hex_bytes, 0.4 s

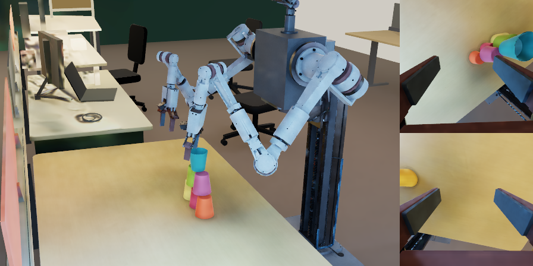R -152 726 2046, -12 99 -8, -55 0 84, 77. L -34 653 1573, -15 97 20, 30 -15 94, 77. Camera 954, 0 34 94, 100 0 0

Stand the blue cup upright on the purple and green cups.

done
